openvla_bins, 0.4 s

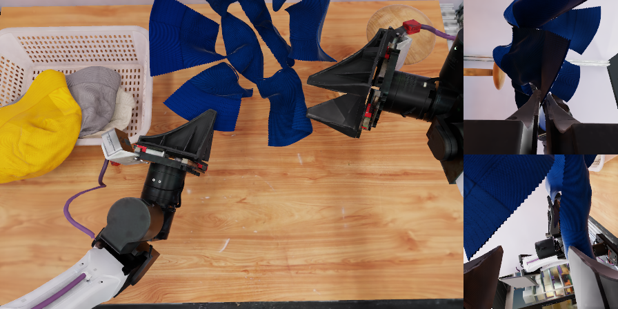R 120 -84 544, -92 -28 28, 12 48 87, 72. L -39 -57 590, 27 -96 13, -22 -19 -96, 5. Camera 823, 0 -28 -96

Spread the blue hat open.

125 124 119 128 128 128 213 129 129 127 128 128 128 0
